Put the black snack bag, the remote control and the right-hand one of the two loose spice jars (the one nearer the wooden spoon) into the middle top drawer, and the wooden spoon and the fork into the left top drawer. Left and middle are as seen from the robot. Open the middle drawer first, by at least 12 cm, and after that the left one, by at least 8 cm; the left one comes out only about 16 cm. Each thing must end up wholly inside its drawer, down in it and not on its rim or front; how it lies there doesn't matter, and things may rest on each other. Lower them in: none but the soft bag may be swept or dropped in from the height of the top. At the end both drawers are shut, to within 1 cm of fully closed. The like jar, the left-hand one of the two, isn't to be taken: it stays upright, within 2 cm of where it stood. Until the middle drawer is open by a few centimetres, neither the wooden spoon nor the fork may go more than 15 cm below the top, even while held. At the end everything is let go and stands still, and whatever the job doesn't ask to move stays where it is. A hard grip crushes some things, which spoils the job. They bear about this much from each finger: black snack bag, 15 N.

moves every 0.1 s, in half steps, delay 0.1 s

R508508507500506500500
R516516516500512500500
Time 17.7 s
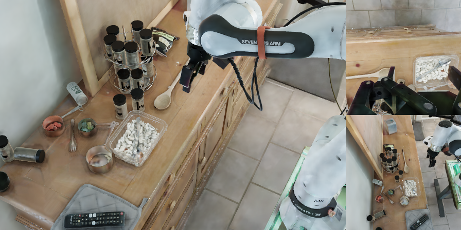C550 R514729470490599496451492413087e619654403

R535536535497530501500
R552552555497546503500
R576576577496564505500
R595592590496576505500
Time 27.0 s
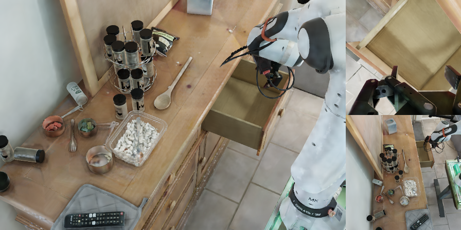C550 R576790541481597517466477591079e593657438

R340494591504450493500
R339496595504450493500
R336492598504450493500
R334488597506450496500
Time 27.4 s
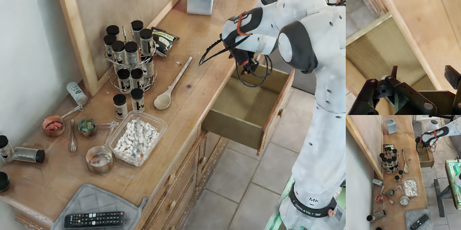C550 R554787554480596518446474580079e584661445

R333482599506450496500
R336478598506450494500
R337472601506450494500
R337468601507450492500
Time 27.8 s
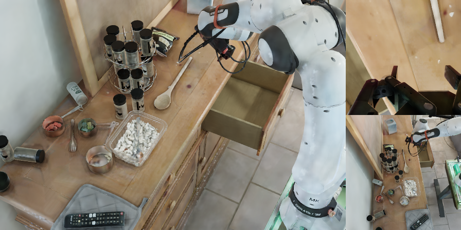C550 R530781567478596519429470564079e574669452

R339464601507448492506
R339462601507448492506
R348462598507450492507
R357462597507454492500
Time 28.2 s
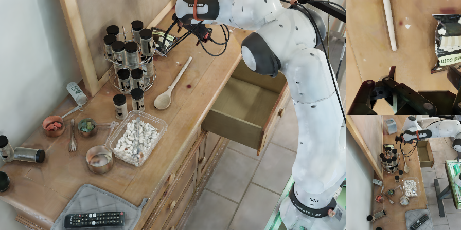C550 R508774580476595520416469545085e566680461

R380472583506460494500
R402480569504466493500
R431492549502476494500
R453498533499482496500
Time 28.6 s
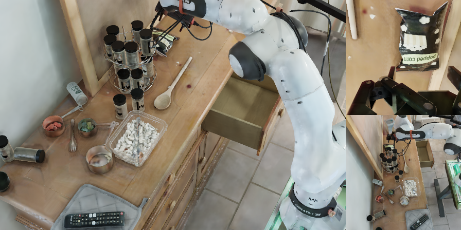C550 R494769590475595520410470531086e562692469

R469502517499486497500
R479502508499488497500
R484500499497490497500
R487500494496492499500
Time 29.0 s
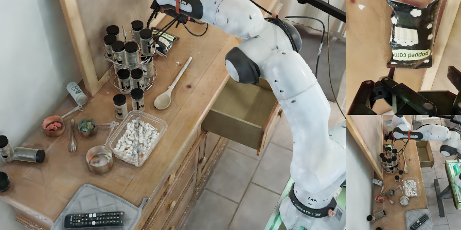C550 R491769594475595520409470528086e561699472

R488500492496492499500
R489502490496492499500
R490500492496494499500
R493500496
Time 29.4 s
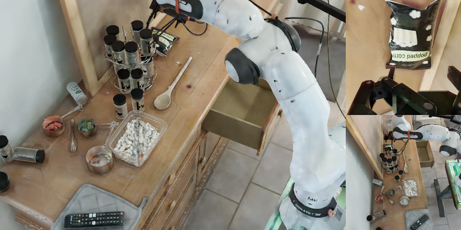C550 R491769593475595519408470527086e561700473

hold
hold
hold
hold
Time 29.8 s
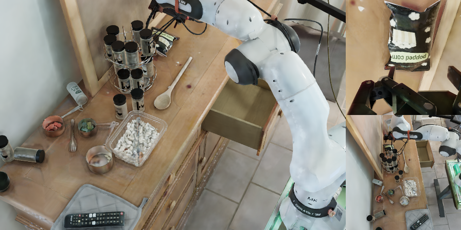C550 R490769593475595518408471526086e561702474

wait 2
R496518505
R492536512503500499500
R487562519
R483580528
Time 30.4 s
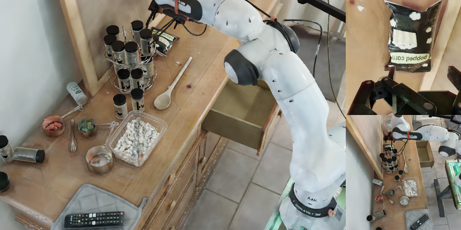C550 R489772593475595517408472526086e560705475

R483578528
R484568529506500500500
R486556523508500502500
R487546519508502502500
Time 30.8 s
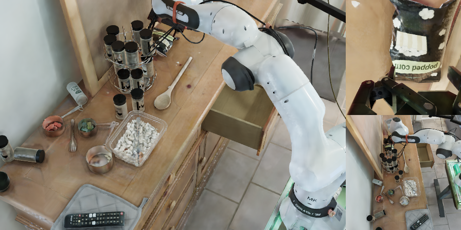C550 R488784595477596516407473525086e559712477

R489540515508502502500
R491536514506502502500
R492522512505502504500
R492510512505502504500
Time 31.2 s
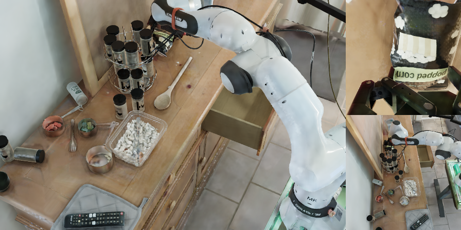C550 R488790595477596517407473525086e559716478

R492502512505502504500
R492496512505500504500
R492496510505500504500
R492498510505500504500
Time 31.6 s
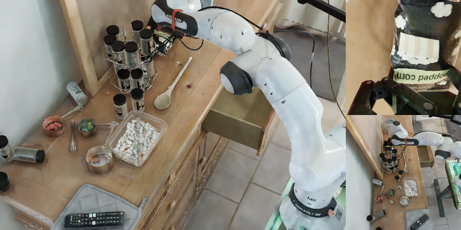C550 R488790596476596517407473525086e559717478

R495502509
R496502505
hold
hold
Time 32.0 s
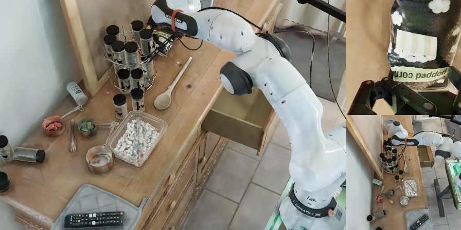C550 R487791597475595519407471524086e559717478

hold
hold
R499500497500500500484
R499500497500502500484
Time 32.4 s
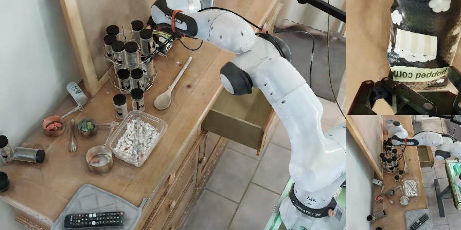C550 R487791597475595520407471524085e559717478

R499500497500502500486
R501500496498502499495
R502502494
R502502494
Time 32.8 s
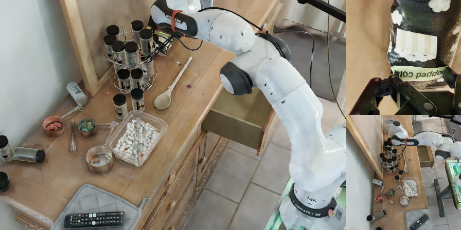C550 R487790597475595520408470525071e559717478

R502502494
R502502494
R502502494
R502502494
R502502494
R501502496
R501502496
R503502497
R503502497
R503502497
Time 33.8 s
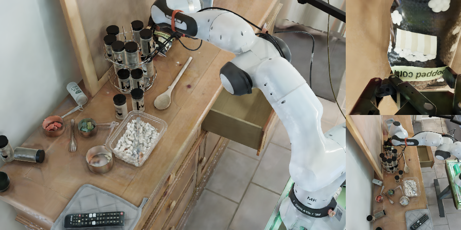C550 R487790597475595520408471525071e559717478

hold
hold
hold
R505488497
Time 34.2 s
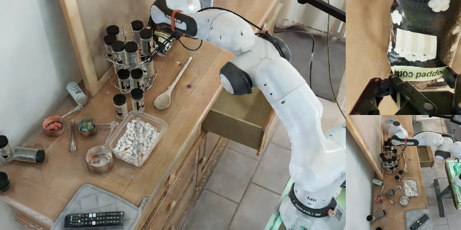C550 R487790596476595519408471525071e559716478

R507474492
R511446485
R516420478
R519402475
R520398471
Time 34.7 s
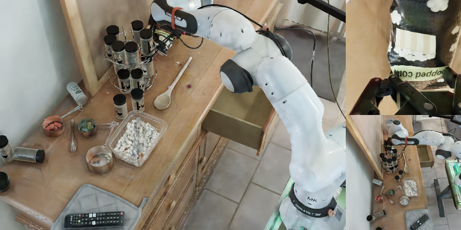C550 R488784595476595519408472526071e559711476

R519418475
R516440478
R513464485
R509480490
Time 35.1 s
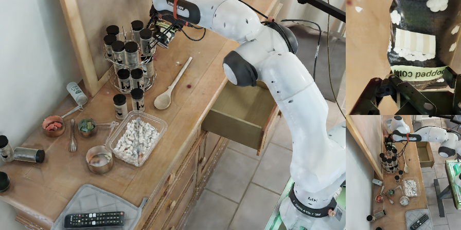C550 R490775592476595518408471527071e560702473

R506488496504496499500
R504488499504496499500
R501486503506496500500
R501484504506496500500
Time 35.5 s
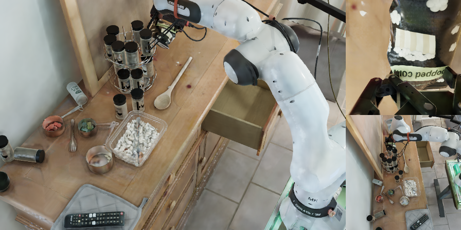C550 R490775591476596517408472527071e560700472

R501484504506496500500
R501488504506496500500
R501494504
hold
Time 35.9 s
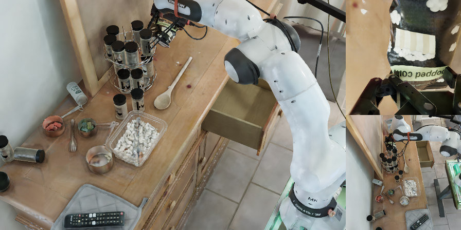C550 R491773591476595519407471525071e560699472

R499504502
R499504502
hold
hold
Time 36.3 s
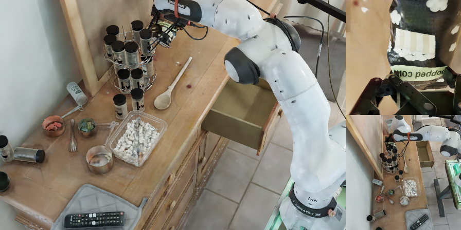C550 R491773591476595519407472525071e560698471

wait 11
R512500495
R525502489
R555508467497498501500
R584512448
R619516419494496500500
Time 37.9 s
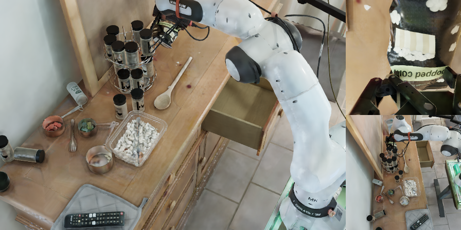C550 R495774591476595521407471524071e562694469

R643518397491494501500
R660518377489494503500
R667520367489494503500
R669520361489496503500
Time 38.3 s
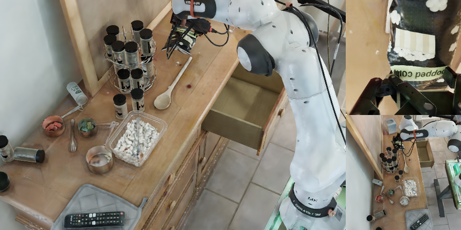C550 R516777582477596517406474522071e569680463

R665520360490496505500
R663518362490496505500
R664518364492496504500
R663518366492496504500
